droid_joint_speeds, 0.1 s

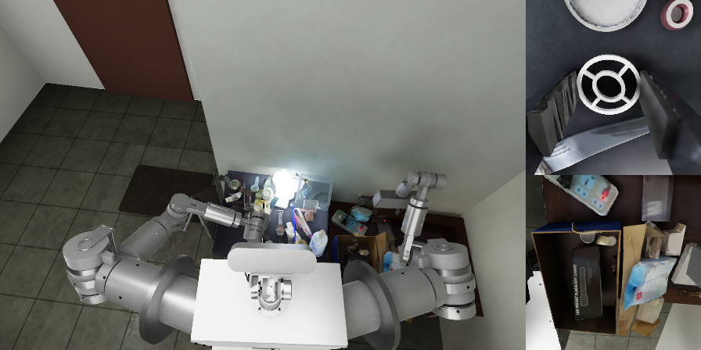R joints 121 -60 -71 -101 10 140 -7, 414 -530 221, -2 -1 -100, -1 -100 1, 96. L joints 30 91 23 -68 -68 68 12, 335 44 14, 0 0 -100, -94 35 0, 39. Camera -172 11 1486, 52 2 -86, 3 -100 0

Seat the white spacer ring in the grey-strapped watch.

[0.00, 0.00, 0.00, 0.00, 0.00, 0.00, 0.00, 0.00, 0.00, 0.01, 0.00, -0.03, 0.01, 0.01, -0.02, 0.63]
